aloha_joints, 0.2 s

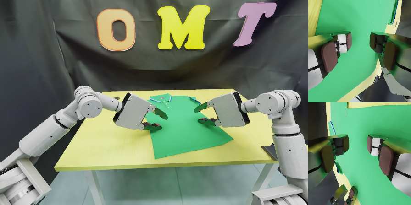R joints 150 -93 80 85 21 -92 -100, 797 -272 37, 69 38 -61, -53 -30 -79, 57. L joints -141 -88 137 -89 -41 68 -93, 731 -42 36, 43 -66 -61, 33 -51 79, 57. Torso joints 24. Base. Camera 53 0 533, 88 0 -48, 0 -100 0
[-2.466, -1.545, 2.395, -1.561, -0.719, 1.188, -1.629, 0.56, 2.624, -1.625, 1.405, 1.479, 0.368, -1.611, -1.738, 0.57, 0.024, 0.000, 0.000, 0.000]

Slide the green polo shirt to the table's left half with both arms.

[-2.443, -1.458, 2.351, -1.635, -0.776, 1.213, -1.592, 0.57, 2.608, -1.671, 1.343, 1.492, 0.335, -1.595, -1.684, 0.57, 0.024, 0.000, 0.000, 0.000]
